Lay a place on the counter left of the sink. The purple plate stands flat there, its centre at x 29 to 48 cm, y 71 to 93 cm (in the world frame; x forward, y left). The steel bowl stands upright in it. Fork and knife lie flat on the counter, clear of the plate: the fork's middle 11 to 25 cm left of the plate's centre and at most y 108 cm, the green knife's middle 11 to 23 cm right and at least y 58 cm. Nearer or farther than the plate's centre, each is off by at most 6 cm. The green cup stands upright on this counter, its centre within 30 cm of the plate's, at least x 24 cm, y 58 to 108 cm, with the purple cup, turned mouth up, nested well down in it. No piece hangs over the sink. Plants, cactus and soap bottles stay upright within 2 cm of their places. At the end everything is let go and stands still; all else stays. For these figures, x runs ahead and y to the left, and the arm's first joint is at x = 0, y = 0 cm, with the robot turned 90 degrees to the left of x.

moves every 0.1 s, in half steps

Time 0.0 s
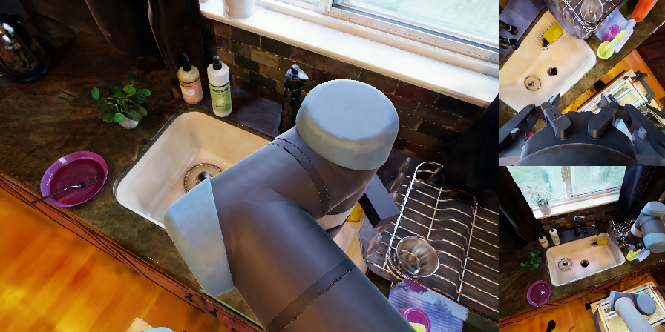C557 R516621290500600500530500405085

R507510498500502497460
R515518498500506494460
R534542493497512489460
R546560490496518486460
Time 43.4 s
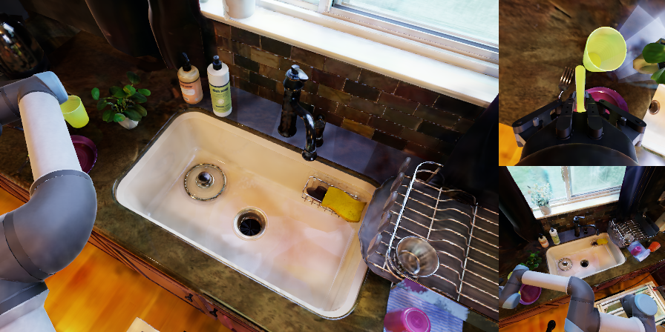C557 R346688402516596521599484498017

R499492501
R500494500
hold
hold
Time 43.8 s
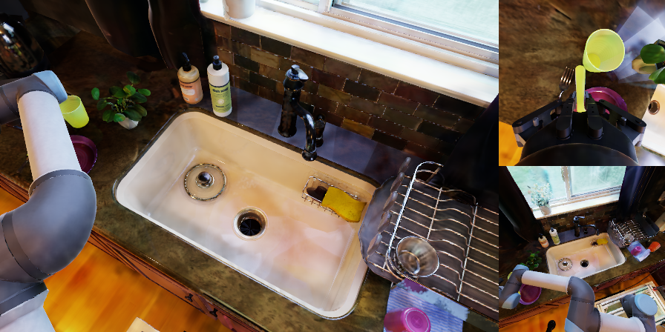C557 R346687402516596522599484498017

hold
hold
R503500497500494500490
R504500493499488501490
R512498484497472503490
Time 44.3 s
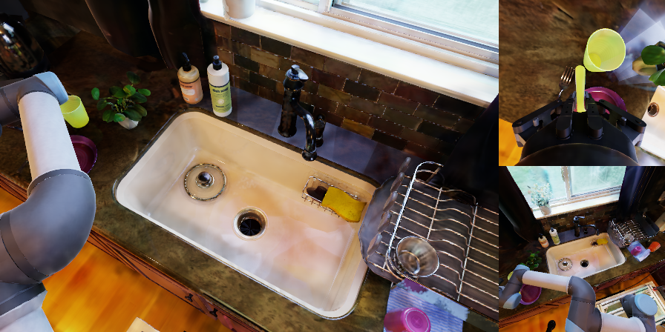C557 R346687401514596522599485503017

R517496478497460506490
R528494463496438507490
R533494454495424509490
R540494447495412509490
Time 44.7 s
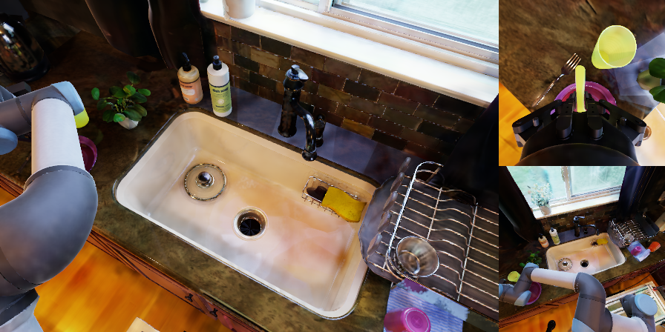C557 R351686395501597523591490541017

R540494447495410509490
R543496447495408509490
R543496447493408510490
R544498448493408510490
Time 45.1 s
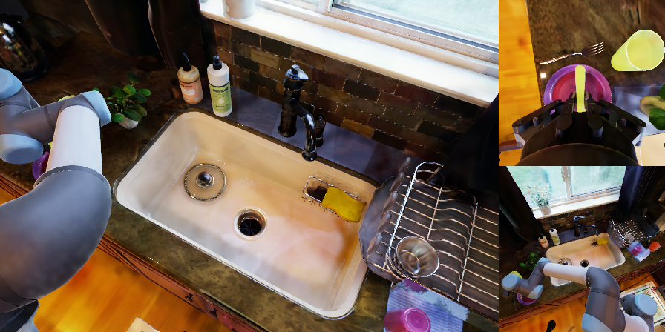C557 R358685385484598515554496584017

R545498449493410510490
R548502449495408509490
R550502448493408510490
R551504449492408509490
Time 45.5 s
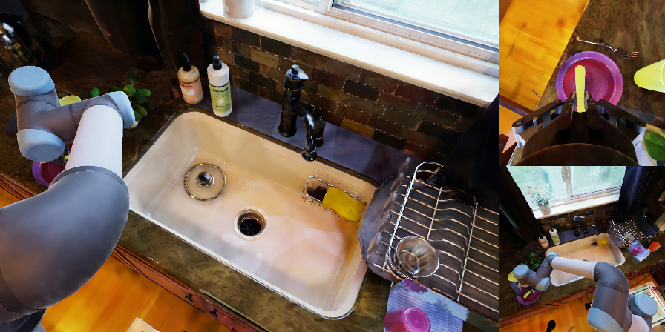C557 R366685376474597498498501600017

R553504451492410509490
R553506451495408509490
R553506451493408510490
R553506453493410510490
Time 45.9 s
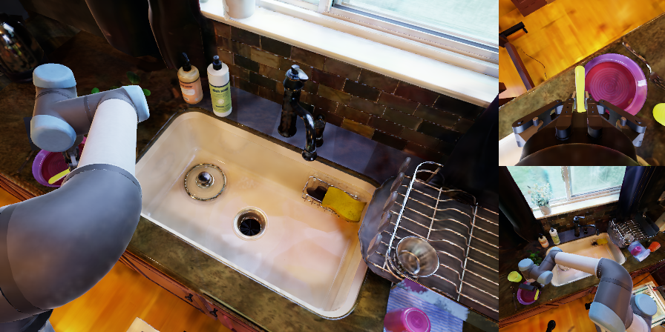C557 R375686367475595479443504582017

R553506453493412510490
R545520462495426509490
R535532470496440507490
R519546488497470503490
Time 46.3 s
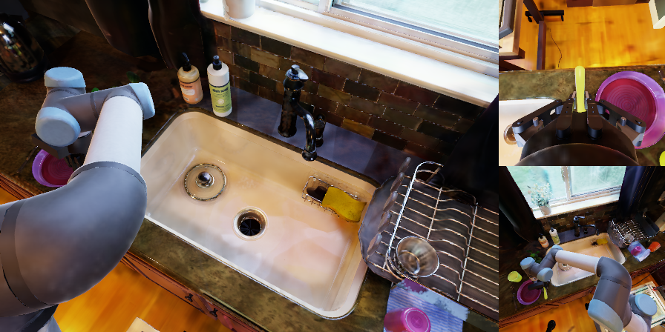C557 R383689360483593467413502550017

R510554495499488501490
R503548500
R503538497
R503522497
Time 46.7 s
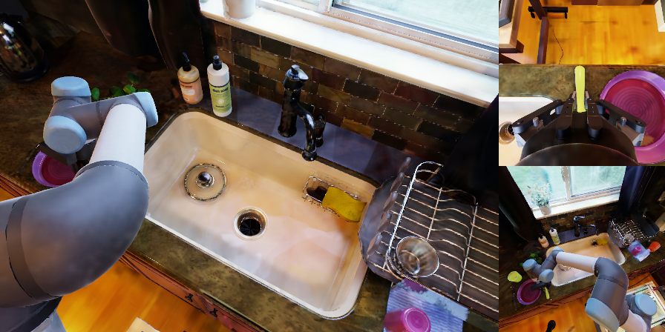C557 R383695360483593467412501548017

R503516497
R501510499
R501508499
R501506499
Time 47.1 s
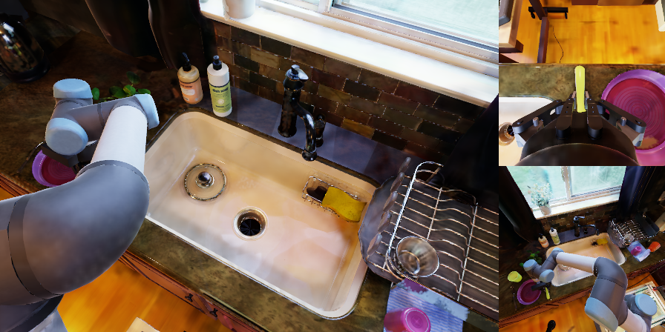C557 R383697360483593466412502548017

hold
hold
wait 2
R500500500500500500540
R500500500500500500540
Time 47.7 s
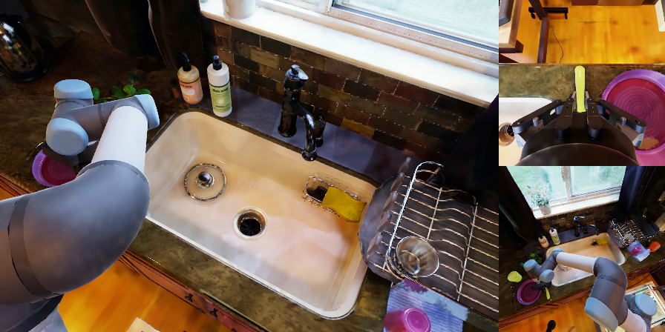C557 R383697360483593466412502548021

R503486497500500500540
R505474494500500500540
R515440486501500499540
R523416480501500499534
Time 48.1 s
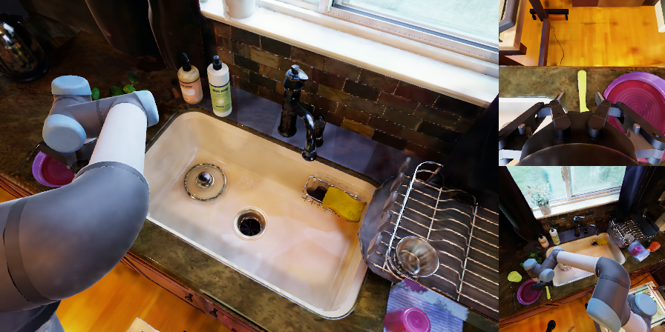C557 R385691358484593466412502548070

R560398481508498497521
R593402487512498495509
R626410495518498492500
R636418499521498489500
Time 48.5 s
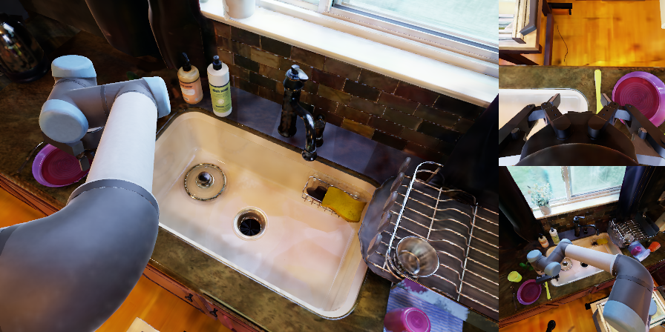C557 R402675356487595473412502547085

R643426494523498489500
R645432488523498489500
R647442477522498490500
R649450470522498490500
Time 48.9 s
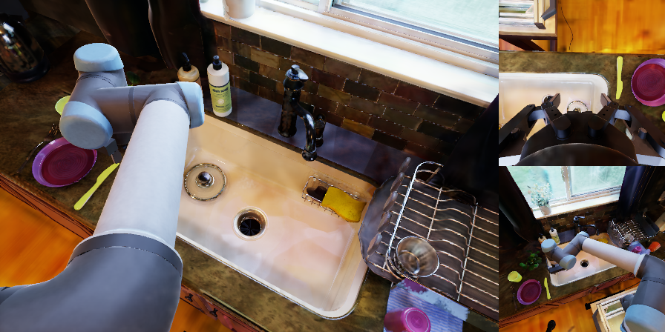C557 R428664354494599486411501546085

R648462455523498489500
R649470448523498489500
R647480438523498489500
R645484437522496490500
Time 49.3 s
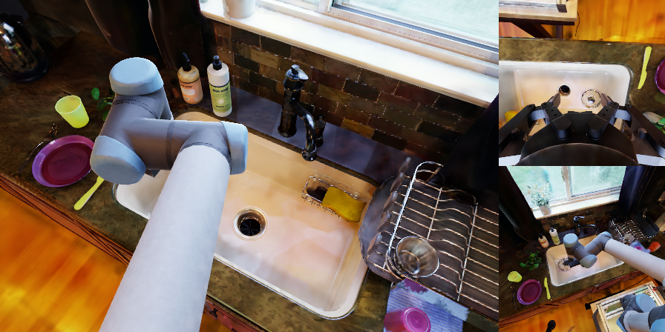C557 R455660344500600500411500545085

R644488433522498490500
R644486433522498490500
R644488433522498490500
R644486433522498488500
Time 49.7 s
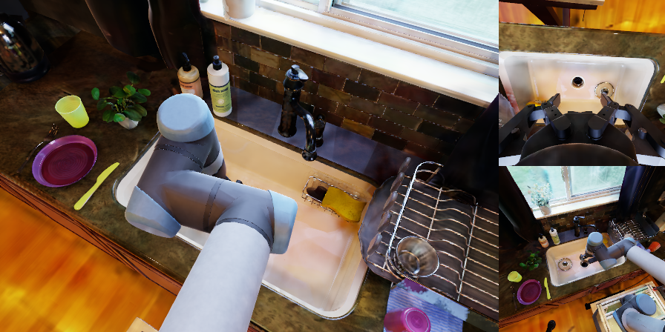C557 R481658332506599513410499544085

R644488433522498488500
R642488432523498489500
R641488433522496490500
R641488433522498490500
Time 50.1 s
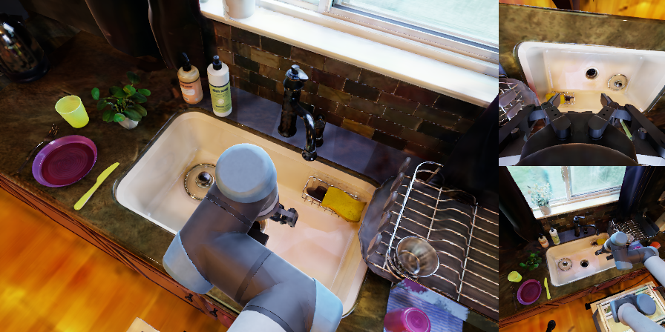C557 R507656320512596527410499543085

R641490433521498489500
R641492430522498490500
R638496425521498489500
R635500419523498489500
